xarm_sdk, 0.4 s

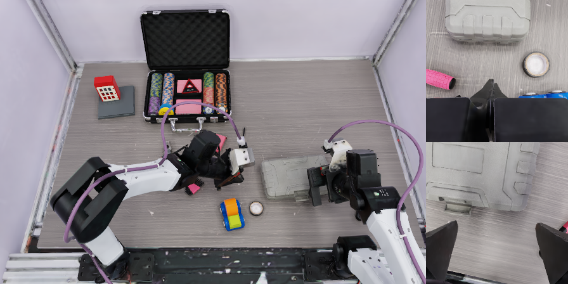R 192 -277 92, 58 15 -80, 25 -97 0, 91. L 230 -39 78, 10 -83 -54, -99 -14 3, 0. Camera -156 19 971, 49 2 -87, 0 -100 -2
right.set_servo_cartesian([191.9, -276.8, 91.7, -179.7, -36.9, 14.5])
right.set_gripper_position(841)
left.set_servo_cartesian([229.7, -39.3, 77.8, 176.9, -56.9, -79.4])
left.set_gripper_position(0)

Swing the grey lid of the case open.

right.set_servo_cartesian([194.7, -277.8, 90.6, -179.9, -38.1, 14.3])
right.set_gripper_position(850)
left.set_servo_cartesian([230.1, -42.6, 88.1, 180.2, -59.3, -83.3])
